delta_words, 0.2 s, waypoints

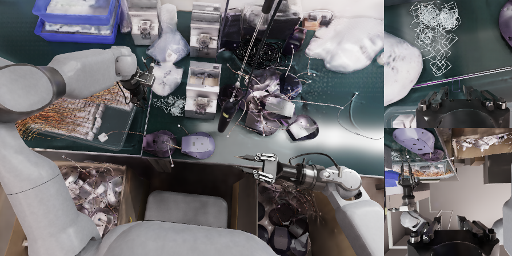R 139 681 137, -97 5 22, -22 -3 -97, 29. L -204 876 424, 5 100 -1, -24 0 -97, 29. Camera 890, 0 94 34, 100 0 0

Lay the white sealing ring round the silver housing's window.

R right 0 tipaway 0 open 1 L right 2 down 4 near 1 tipaway 0 close 1
